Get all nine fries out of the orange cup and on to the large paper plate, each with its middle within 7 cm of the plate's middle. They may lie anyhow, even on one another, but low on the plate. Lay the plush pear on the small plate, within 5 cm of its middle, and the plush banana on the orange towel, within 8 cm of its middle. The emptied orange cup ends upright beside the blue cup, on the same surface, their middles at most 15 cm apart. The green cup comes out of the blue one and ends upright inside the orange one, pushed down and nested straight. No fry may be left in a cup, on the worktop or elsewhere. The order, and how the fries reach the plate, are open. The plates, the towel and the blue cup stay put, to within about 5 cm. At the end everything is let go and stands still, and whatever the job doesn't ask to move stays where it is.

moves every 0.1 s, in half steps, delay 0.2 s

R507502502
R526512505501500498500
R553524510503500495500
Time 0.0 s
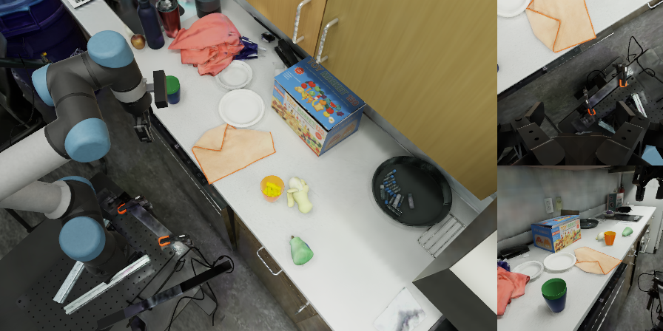C563 R433702379502600503517502401085

R582540512505500490500
R606552513505500488500
R625564508506500486500
R636574503506500484500
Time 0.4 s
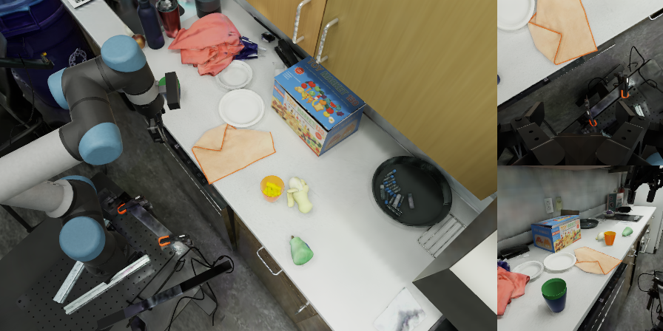C563 R444706381507600505517504402085

R643582492505500482500
R645588484505500480500
R642590472505500480500
R635592462502500479500
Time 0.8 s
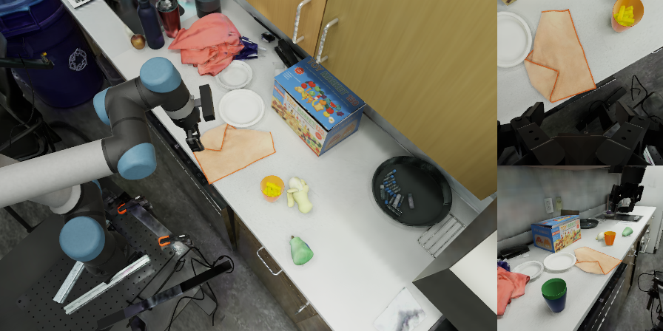C563 R469719381518598509518506402085

R624590454500500479500
R610588448500500479500
R594580444499500482500
R580574444499500482500
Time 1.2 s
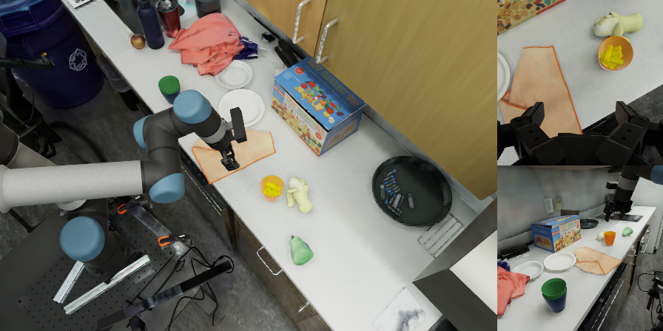C563 R493734375532594510519505402085

R564562448498500484500
R548554455499500488500
R532540466498500492500
R517528479
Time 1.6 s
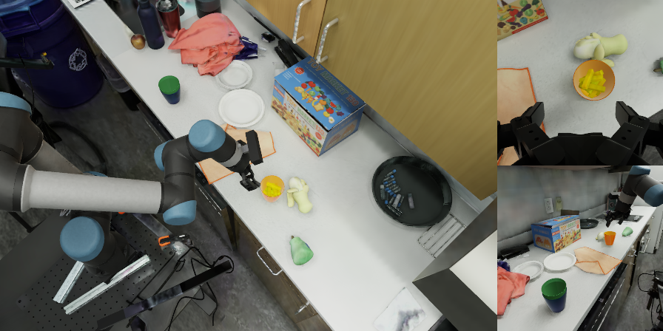C563 R507745365544589510519502402085

R505516490
R499510496
R498508499
R498508499
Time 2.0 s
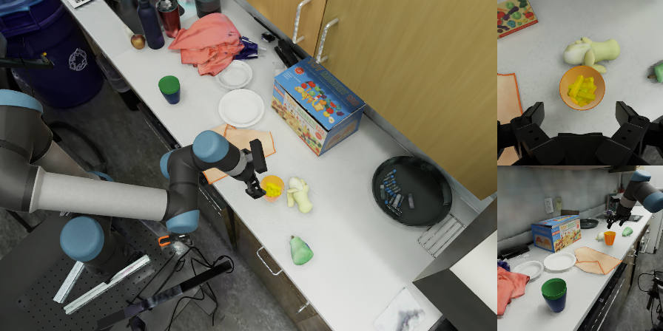C563 R511748362546588509519500402085

R498506499
hold
hold
hold
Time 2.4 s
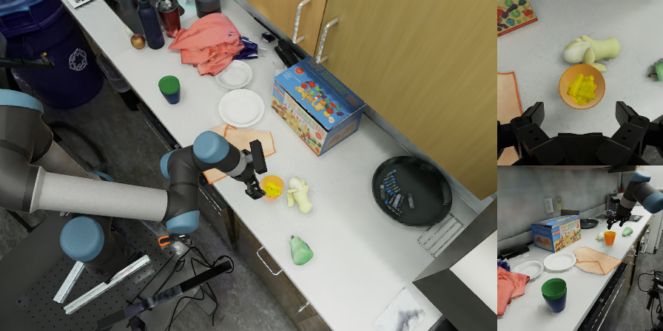C563 R511749361546588509519500402085

hold
R506510500502502491500
R513518501503502482500
R517526501504500476500
R515526502504500476500
R515526500504500476500
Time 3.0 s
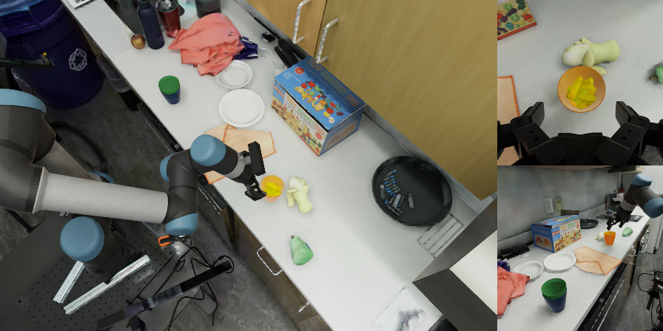C563 R512751362552585510518500402085

R515526500504500476500
R515526500504500478500
R515528502504500478500
R515526502506500477500
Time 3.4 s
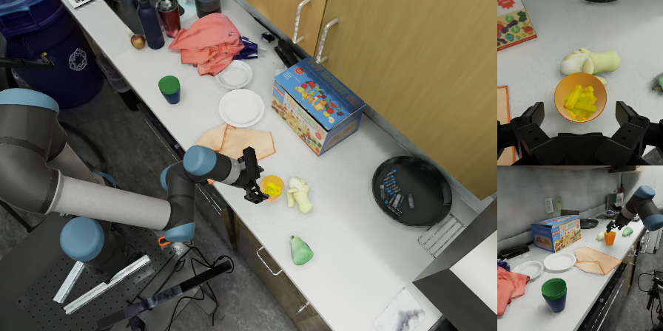C563 R515756362564576512519500402085

R515526502505500476500
R513526502505500476500
R513528502504500478500
R513528502504500478500
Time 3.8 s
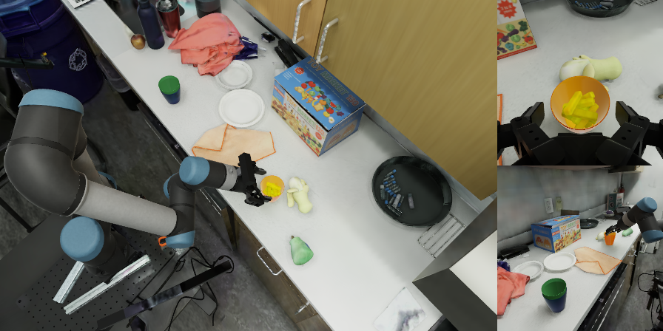C563 R517760362574565514519500402085

R515526502504500478500
R513528502505500476500
R513526502504500478500
R511528503502500487500
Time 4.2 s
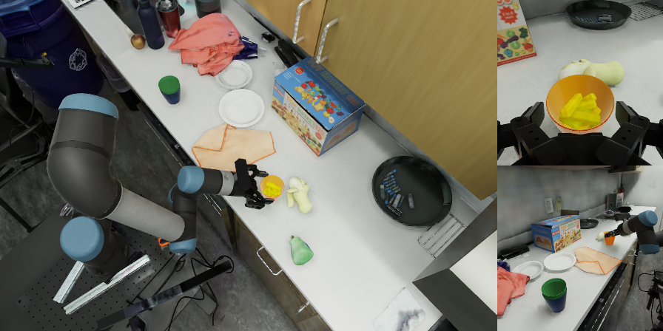C563 R520765362583553516519500402085

R513528502
R511524503
R509518504
R505504503
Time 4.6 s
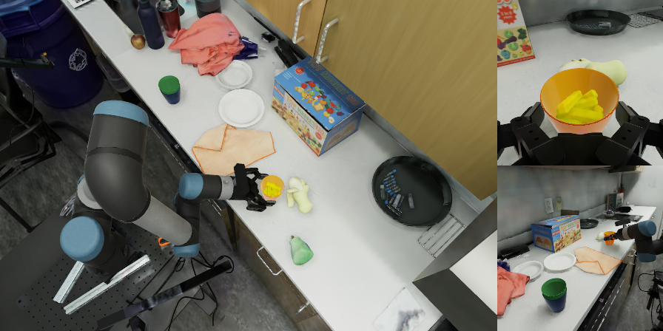C563 R522770363587547516519500402085

R503496503
R501490504501500498460
R503488503501500498460
R502450501501500498460
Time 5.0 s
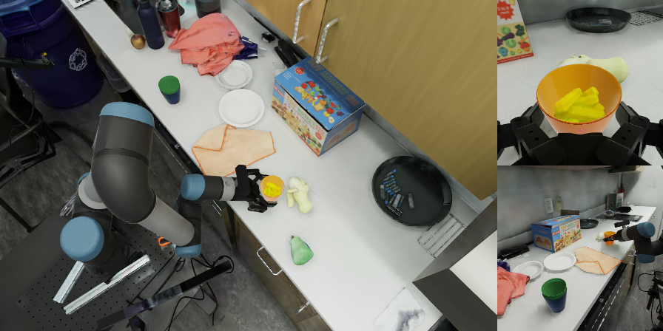C563 R523771363587547516519500402084

R501416502500500500460
R501386502500500500460
R501388502500500500460
R501424502
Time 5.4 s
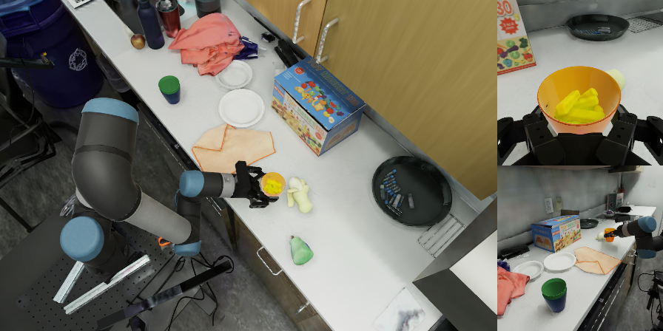C563 R523763363587547516519500402068

R501462502
R501494502
R501496502
R501496502
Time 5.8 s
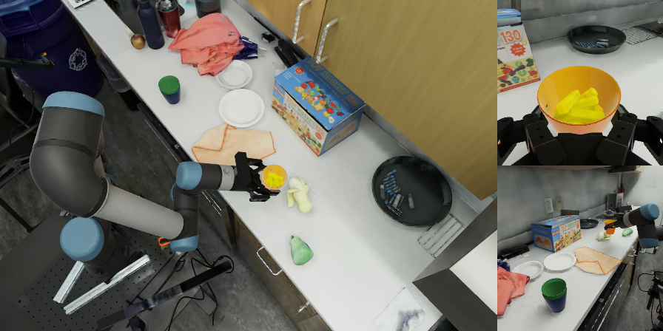C563 R523751363587547516519500402068

R501496502
R501496502
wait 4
R502500516502500499490
R506504557509496502490
R509510618520494505490
R504516682529490508490
R490524734537488512490
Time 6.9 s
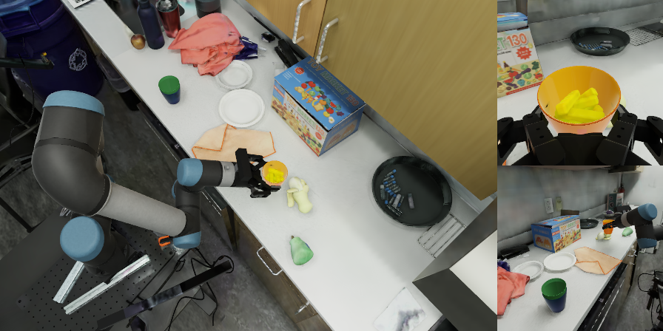C563 R524751369587546519520503402068

R465532772540486516490
R435538791541484520490
R404542791540484522490
R382542773536486523490
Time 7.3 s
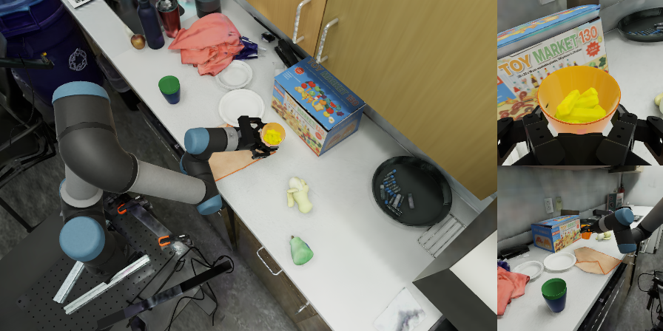C563 R521754411581546536526527407067

R374542738531488522490
R388536682524490518490
R422528614514494513490
R462518550504498505490
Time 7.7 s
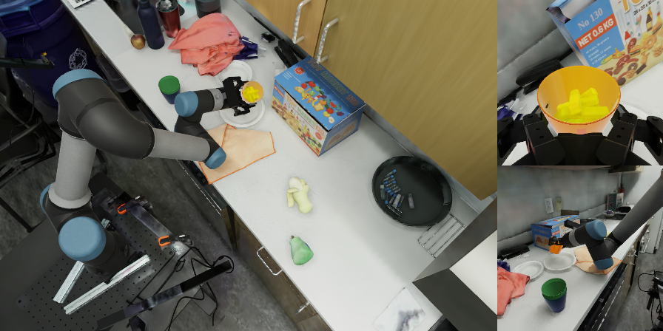C563 R501760458571546553528550418067

R491510511
R499508498
R500508500
R500508500
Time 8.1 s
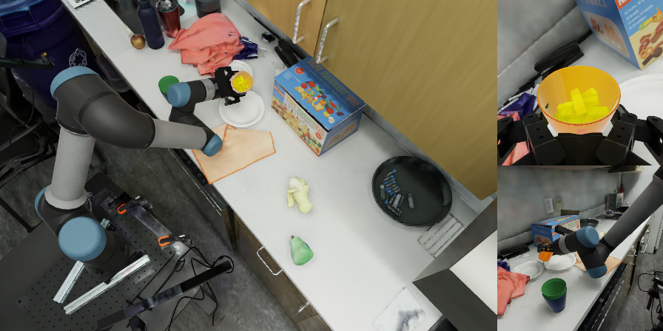C563 R493762468569546556528554421067

R500508500
R499506498
R499504498
hold
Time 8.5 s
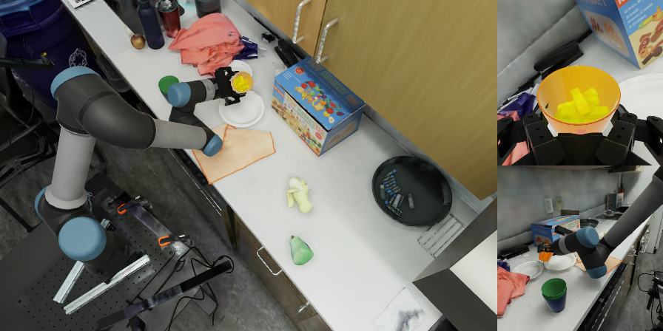C563 R493762468569546556528554421067

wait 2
R500502500524516520490
R500502500548532538490
R500500500565544554490
R502500499565544552490
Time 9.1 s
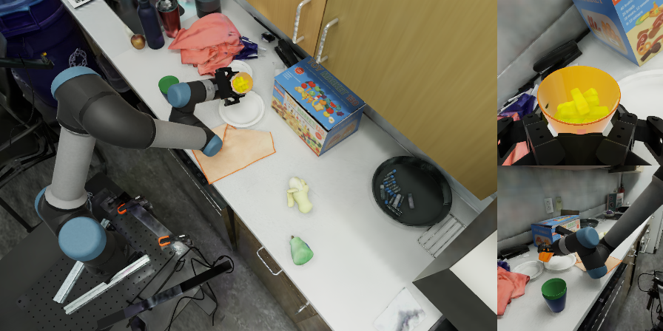C563 R493763468569546556520562424067

R500504500552534543490
R502506499540526532490
R502504499530520525490
R502500499529520523490
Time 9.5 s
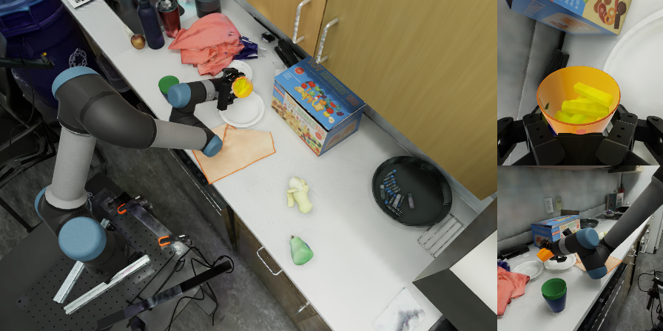C563 R493763468569547556482585451067

R502498499529520523490
R502498499529520523490
R502500499530520525490
R502500499530520525490
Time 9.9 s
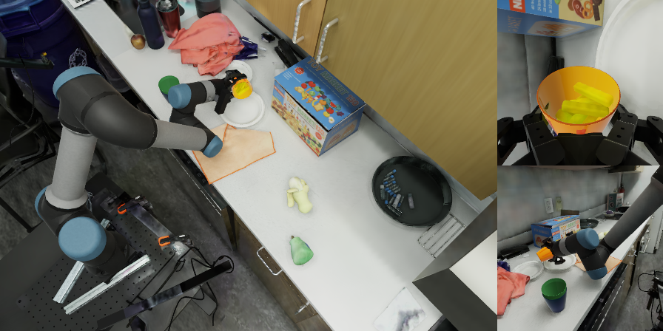C563 R493764468569546556464589471067

R502500499530520525490
R503500497529520523490
R503500497529520523490
R504500499529520523490
